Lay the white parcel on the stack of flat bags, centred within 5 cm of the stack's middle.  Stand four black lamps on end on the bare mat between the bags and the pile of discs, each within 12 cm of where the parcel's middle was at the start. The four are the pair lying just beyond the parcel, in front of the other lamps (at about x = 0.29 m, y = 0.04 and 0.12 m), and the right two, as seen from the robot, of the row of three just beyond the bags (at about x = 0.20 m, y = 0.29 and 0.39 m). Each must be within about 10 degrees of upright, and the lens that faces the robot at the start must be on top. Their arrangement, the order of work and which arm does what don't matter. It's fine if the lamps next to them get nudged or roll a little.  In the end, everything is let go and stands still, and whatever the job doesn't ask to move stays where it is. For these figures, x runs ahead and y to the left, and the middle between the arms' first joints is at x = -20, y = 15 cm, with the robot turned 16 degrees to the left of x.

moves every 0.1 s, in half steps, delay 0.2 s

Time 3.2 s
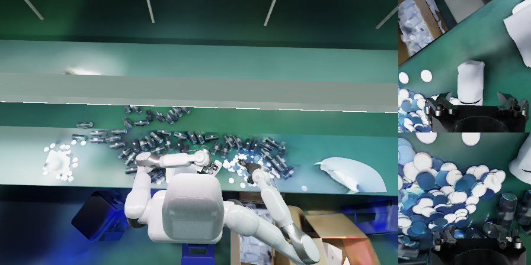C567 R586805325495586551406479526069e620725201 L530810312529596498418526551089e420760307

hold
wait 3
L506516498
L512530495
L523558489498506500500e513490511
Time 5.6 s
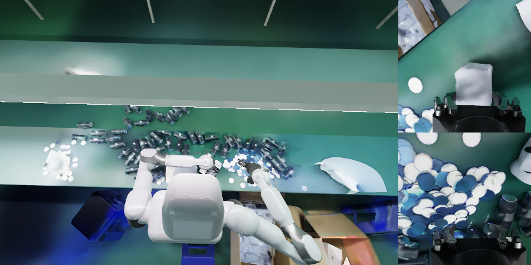C567 R586805325495586550406479526069e621723201 L536829311528596497420525554069e424754312

L405430492502494498490e400438508
L389444487502488498490
L376468476500488500490
L376476476500488498490
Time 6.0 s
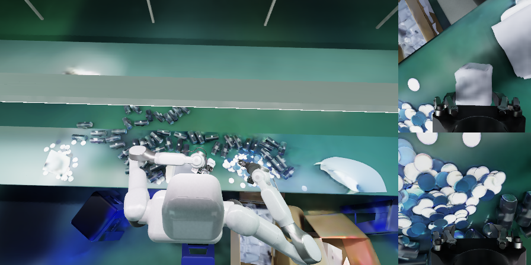C567 R586805325495586550406479526069e621723201 L520818311529596499417525550069e409745313

L376490478500486498490
L378502475500484498490
L384522475498488498490
L390536475498492500490
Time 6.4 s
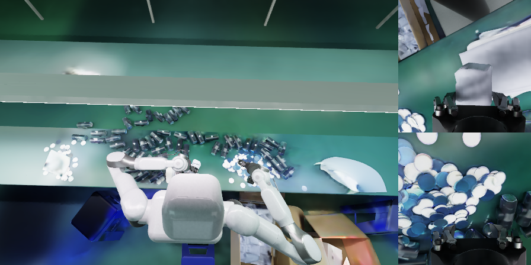C567 R586805325495586550406479526069e621723201 L493815308529596503412525541069e383739300

L417546481
L443550483
L469540490
L482530495
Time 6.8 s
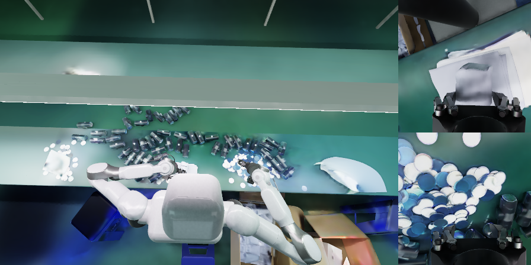C567 R586805325495586550406479526069e621723201 L473823305528596504410525537069e366733283

L498516498
L498512496
L502504496
L502504496
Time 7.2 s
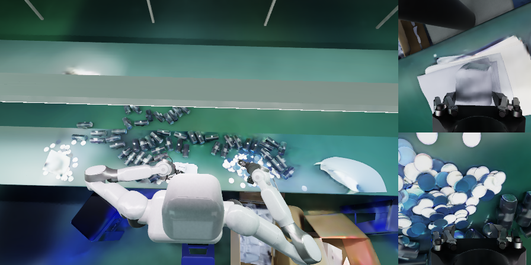C567 R586805325495586550406479526069e621723201 L469828304528596504410525537069e365733280

L502504496
L502502496
L502502496
L502502496
L502502496
L502502496
L502502496498498498521
L502500496498498498521
R490502503e515470519 L496484496498500498518
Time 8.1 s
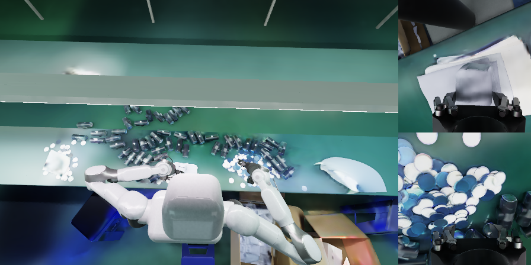C567 R586805325495586550406479526069e621723202 L469828304528596504410525537069e364733279

R480504505e522462531 L492468498500500500505
R454510505498498496500 L489428513
R434510510 L487398521
R405508514498496496500 L502398562518486501500
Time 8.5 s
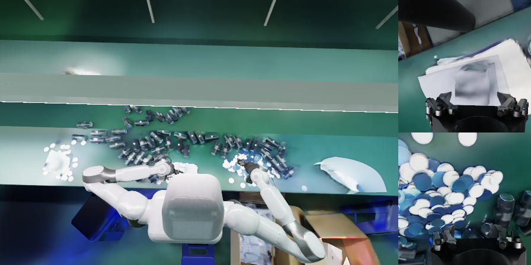C567 R583805326496586551406479527069e624718207 L467824304528596503410525536088e363731279

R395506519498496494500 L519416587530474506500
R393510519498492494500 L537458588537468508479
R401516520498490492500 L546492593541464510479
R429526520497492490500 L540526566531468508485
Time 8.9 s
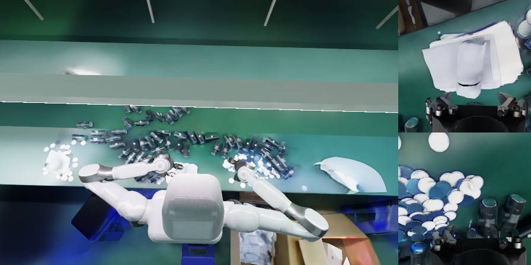C567 R567807329499587550406481530069e630711231 L467807318522595521405516526085e365728282

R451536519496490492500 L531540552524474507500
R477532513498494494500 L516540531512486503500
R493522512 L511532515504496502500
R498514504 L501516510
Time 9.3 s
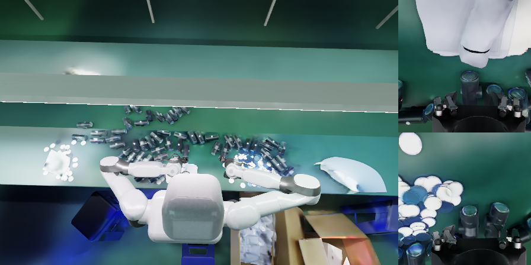C567 R554812333500587549405485527069e628698265 L474811332510588546401507507068e378739295

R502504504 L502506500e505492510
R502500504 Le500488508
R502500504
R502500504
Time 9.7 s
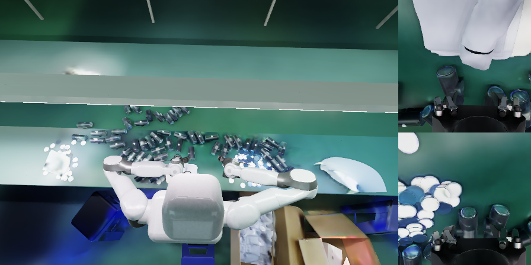C567 R553814334501587549404486526069e626698270 L475814334508588547400506506068e380741296

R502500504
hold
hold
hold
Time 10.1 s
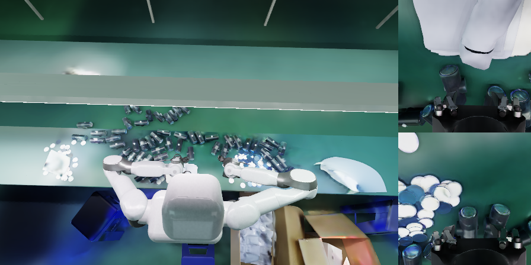C567 R553814334501587549404486526069e626698271 L475814334508588547400506506068e381741297

hold
R500508504 L514500493500498500500
R502516508 L527500488
R505536518 L555512481498486500500
R508552526 L573522477498472500500
R510558525 L564548496500480498500e608474588
R509558523 L528566534504490504500e563488542
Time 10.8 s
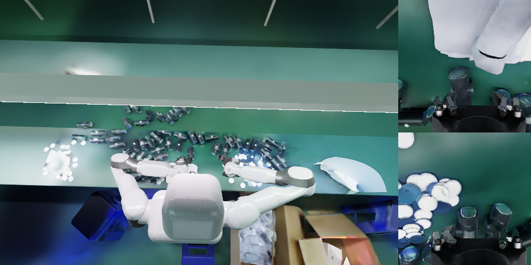C567 R554818338501587550405486526069e624699274 L483815330505588546400507497068e390744303

R505548520 L500574536500494504500
R503540516 L500560530
R501526510 L493540520
R500516506 L495526512e511490511
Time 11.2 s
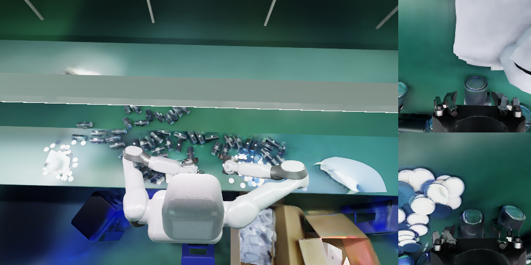C567 R555828343501587549404486526069e621702282 L491827335503588548401508491068e404743313

R500508502498498500460 L498512506500500502460e513482515
R500504500498498500460 L496502506502500502460
R502500500500500500460 L498500502500500500460
R502500502500500500460 L500502500500500500460
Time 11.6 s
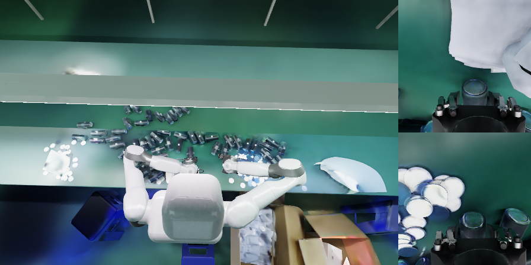C567 R555831344500587549404486525053e620703284 L490831337502588547401507490052e405742314

R502500502500500500460 L500502500500500500460
R502500500500500500460 L498502500500500500460
hold
R500484498 L500488498
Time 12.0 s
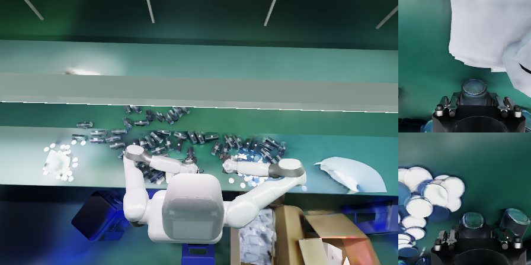C567 R555831344500587548404486525047e620703284 L490831337502588548401507490047e405742314

R500468494 L500474494
R491436483495508510490 L511440485492496495490
R486414469487514519490 L521414479485492491490e495452520
R484412471480522529490 L533412478475488482490e487450517
R484426475474528536490 L536426472464484476490
